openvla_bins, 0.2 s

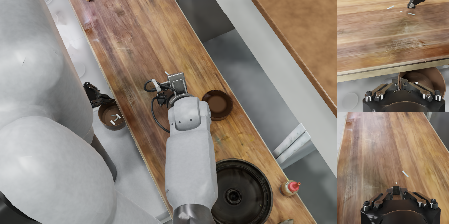R -10 -78 1075, -21 -30 93, 95 -30 12, 15. L -190 -37 1140, 61 11 79, 30 89 -35, 5. Camera 995, 0 -38 -93

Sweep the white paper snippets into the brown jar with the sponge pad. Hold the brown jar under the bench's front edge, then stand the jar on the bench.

133 127 128 128 129 131 25 128 128 128 128 128 128 0
